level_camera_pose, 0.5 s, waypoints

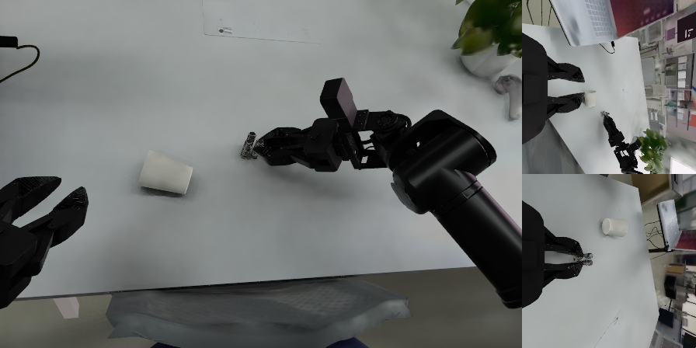R 146 661 392, -70 67 26, 35 0 94, 14. L -133 485 199, 25 59 77, 95 0 -32, 25. Camera 701, 19 88 44, 98 -22 0
R536665348430567526535500594014 L467621300525559577595500468025

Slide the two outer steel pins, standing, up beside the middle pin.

R536665348430567526535500594025 L467621300525559577595500469025
